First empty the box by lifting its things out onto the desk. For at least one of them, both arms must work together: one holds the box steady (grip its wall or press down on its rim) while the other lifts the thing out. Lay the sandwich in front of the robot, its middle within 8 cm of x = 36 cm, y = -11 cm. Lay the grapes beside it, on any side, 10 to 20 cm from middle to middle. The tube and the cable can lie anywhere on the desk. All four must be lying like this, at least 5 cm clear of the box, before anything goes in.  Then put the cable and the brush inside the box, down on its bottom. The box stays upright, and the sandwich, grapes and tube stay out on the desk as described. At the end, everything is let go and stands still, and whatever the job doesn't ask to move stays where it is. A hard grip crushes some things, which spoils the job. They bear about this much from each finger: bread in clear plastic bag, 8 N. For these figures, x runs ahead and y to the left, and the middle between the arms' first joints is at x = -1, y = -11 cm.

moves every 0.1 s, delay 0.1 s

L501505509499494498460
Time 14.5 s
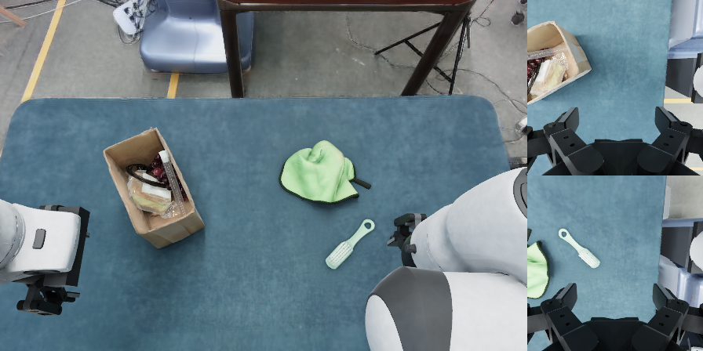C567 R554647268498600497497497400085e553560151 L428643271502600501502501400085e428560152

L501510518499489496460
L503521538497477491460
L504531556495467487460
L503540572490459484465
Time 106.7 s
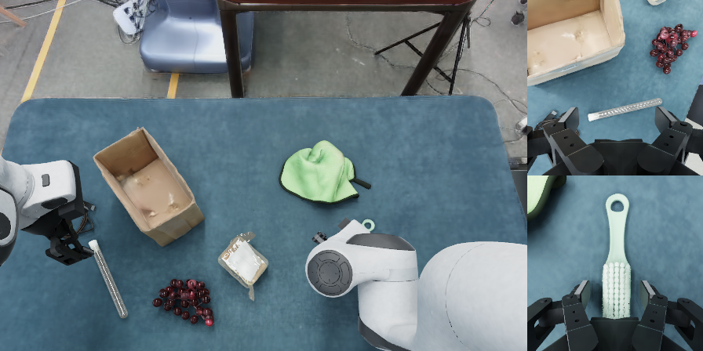C567 R548717288526593525569501427057e558562226 L409668292512599496544491410085e426552192

R503499501 L414531548499468510500
R502499501 L419540551500472509500
L422547553500474508500
L432546550500478508500
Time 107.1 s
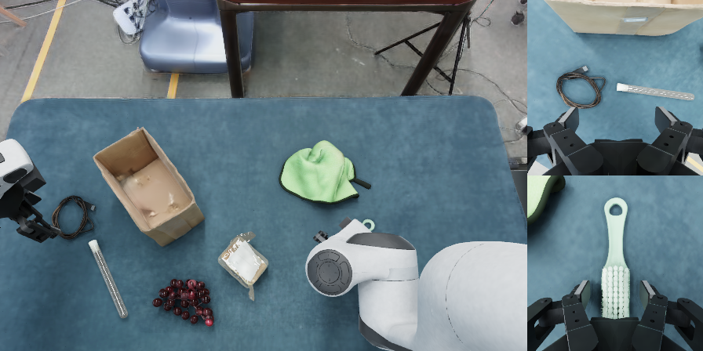C567 R549717289527593525568500427057e558562226 L386675302506600500570495429085e421554205

L439543547499481507500
L454535539499486506500
L464526532500489505500e480521540
L476518524500494504500e485515527
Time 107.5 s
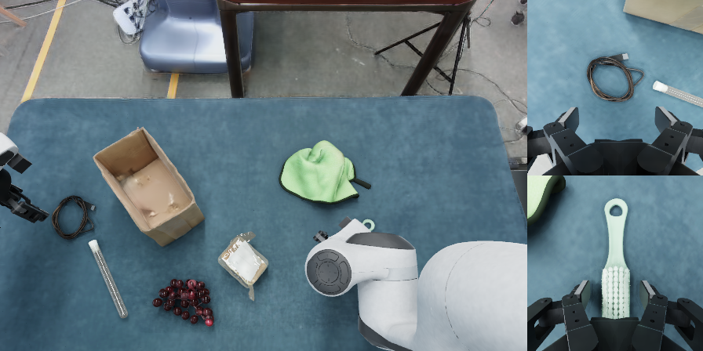C567 R549717289527593525568500427057e558562226 L374684309503600499580497441085e416559218

L484511518500497504500
L490507514501499503500
L494506512501499503500
L495507511
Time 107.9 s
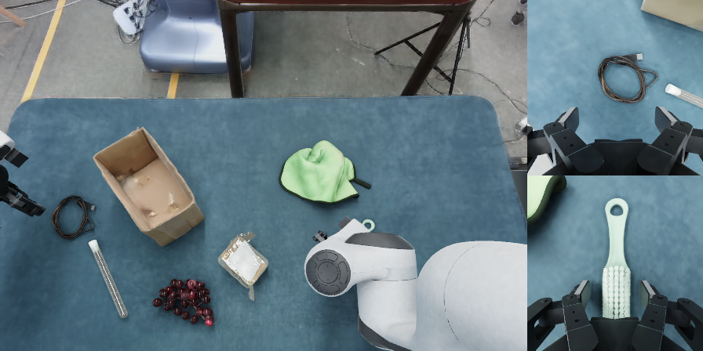C567 R549717289527593525568500427057e558562226 L370686312502600500583498444085e414561223

L495507510
L495507509
L496506506
L497504504
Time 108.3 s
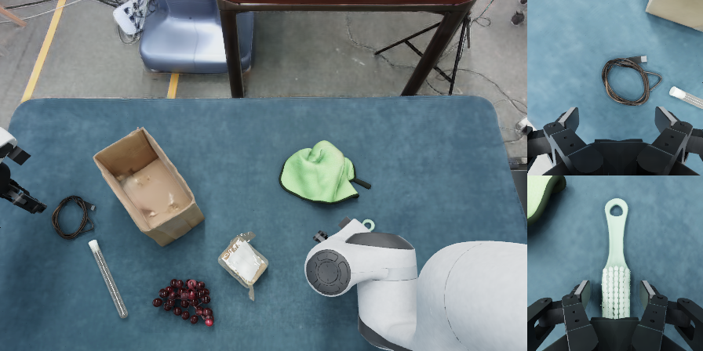C567 R549717289527593525568500427057e558562226 L369687314500600500583500444085e413561224

L498502502
hold
L500498499
L501498499
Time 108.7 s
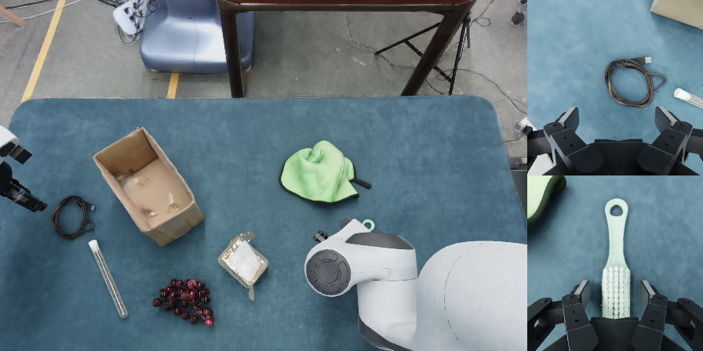C567 R549717289527593526568500427057e558562226 L368688315499600500583501444085e413562225

L501498498
L501498498
L501498498
L501498498
L501498498
L501498498
R500500499500501500460 L501498498
R500500499500501500460 L501498498
R500500499500501500460 L501499498
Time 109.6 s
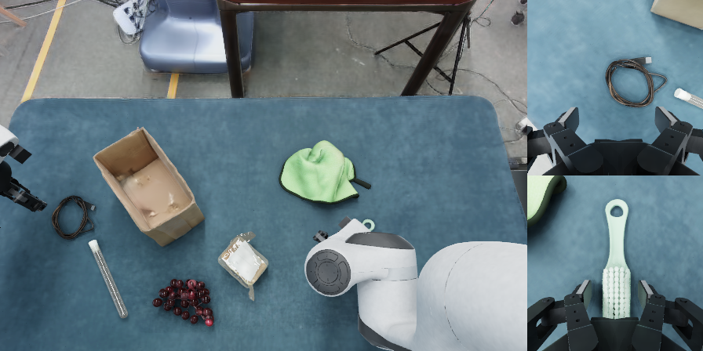C567 R549717289527593526568500427044e558562226 L368688315499600500583501444085e413562225

R500500499500500500460 L501500498
R500500499500500500466 L501501497
R500501499500500500469 L501501497
R500501499500500500469 L501501498
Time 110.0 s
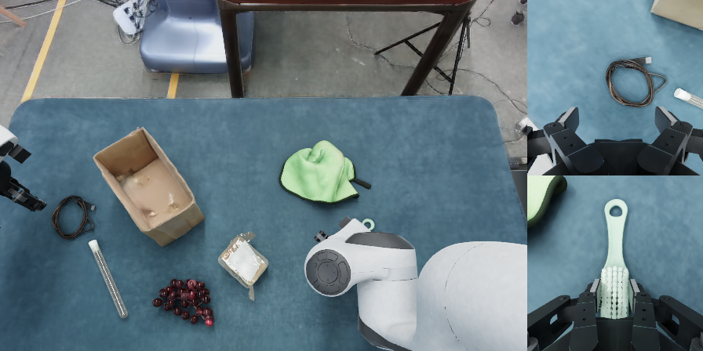C567 R549717289527593526568500427031e558562226 L368688315499600500583501444085e413562225

R500501499500500500469
R500501499
hold
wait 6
R501490499
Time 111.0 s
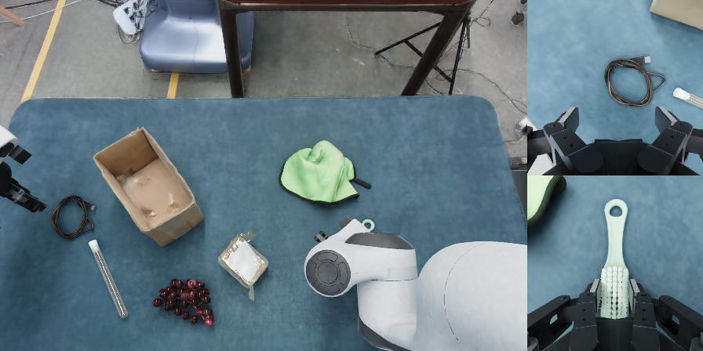C567 R549717289528593526568500427031e557562225 L369688315499600500583501444085e413562224

R501480499
R500458500
R499438501
R489425503
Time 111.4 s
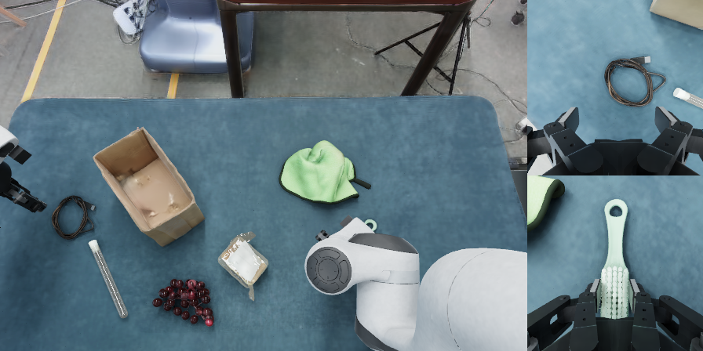C567 R549711289528593523566498425031e555559218 L369688315499600500583501444085e413562224

R480419503502496501490
R461429505501490505490
R447442506499486507490
R433459510497483509490
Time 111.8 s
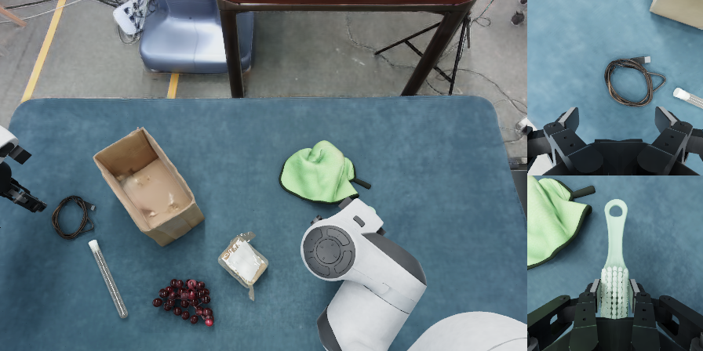C567 R539691292523594525570502428031e549553201 L369688315499600500583501444085e413562224

R425471513496482510490
R421478518496481510490
R419481524497481511490
R417483527497481511490
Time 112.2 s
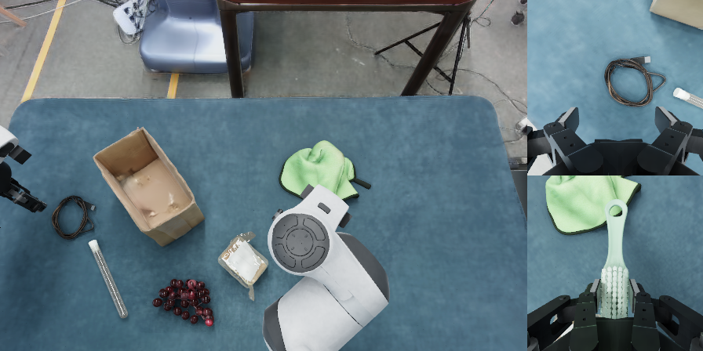C567 R519683293511596526579507439031e546552195 L369688315499600500583501444085e413562224

R415485529497481512490
R413486530497482512490
R411486531497482512490
R411485531498482512490
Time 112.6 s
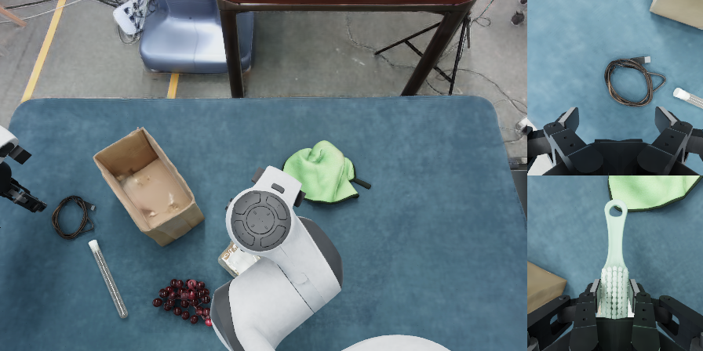C567 R492677299494597525588517456031e544554201 L369688315499600500583501444085e413562224

R410484532499481513490
R410484532500481513490
R410483532500482514490
R412483532501482514490
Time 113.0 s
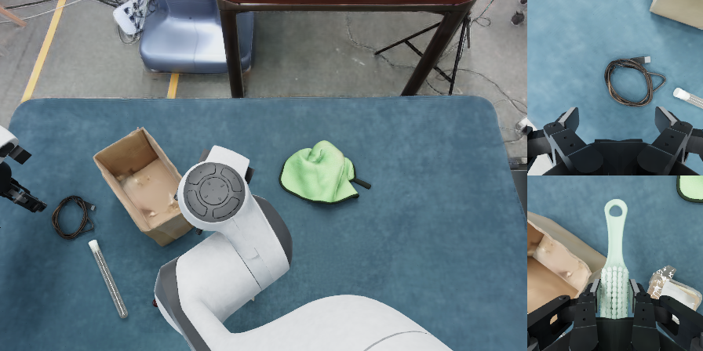C567 R470672304482595524592525470031e540556209 L369688315499600500583501444085e413562224

R413482532502483514490
R423484531502485513490
R432486529502487512490
R448489526502490510490
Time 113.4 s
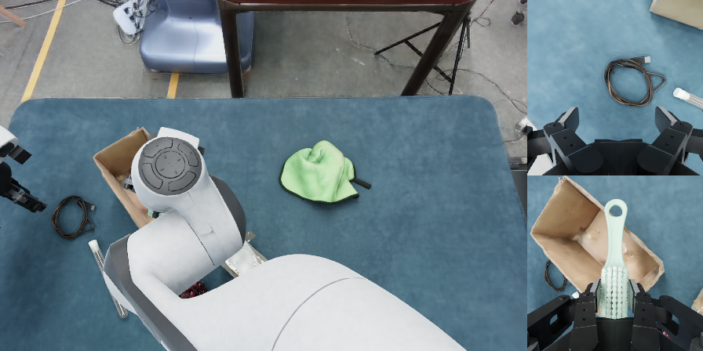C567 R444667310467592521592536486031e536560219 L369688315499600500583501444085e413562224

R461492523502492508490
R475494519501495506490
R485496516501497505490
R491496514501498504490
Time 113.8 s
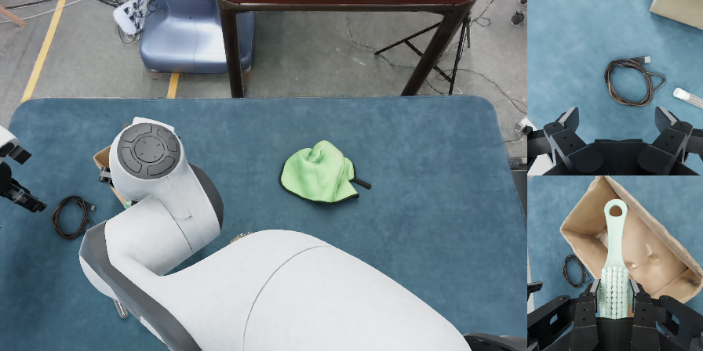C567 R436666312462590520591540491031e534563224 L369688315499600500583501444085e413562224

R494496513501498504490
R494496512501498504490
R495496512501499504490
R495496511500499503490
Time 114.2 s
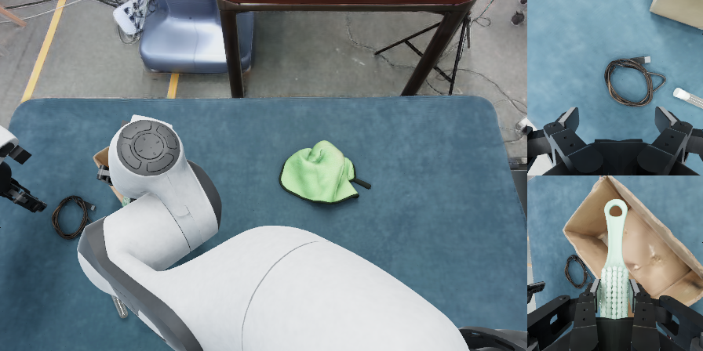C567 R435665313461590520591541492031e533564225 L369688315499600500583501444085e413562224

R497498508
R499499505
hold
hold
